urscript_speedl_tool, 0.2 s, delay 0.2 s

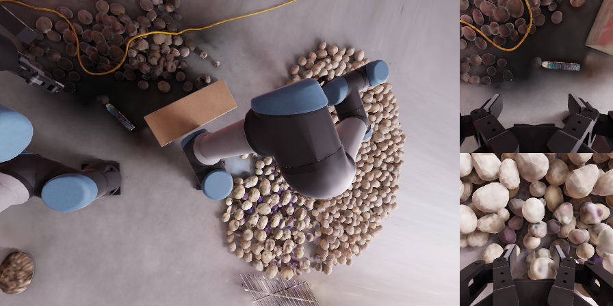R 583 737 222, -1 100 -1, 18 0 -98, 48. L -348 545 172, 1 100 0, 75 -1 -66, 85. Camera 854, 23 97 -5, 97 -23 0

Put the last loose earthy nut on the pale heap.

speedl(in_tool([-0.251, -0.138, -0.020, 0.02, 0.01, 0.10]), a=5) # right
rq_move(110) # right
speedl(in_tool([0.000, 0.000, 0.000, 0.00, 0.00, 0.00]), a=5) # left
rq_move(0) # left
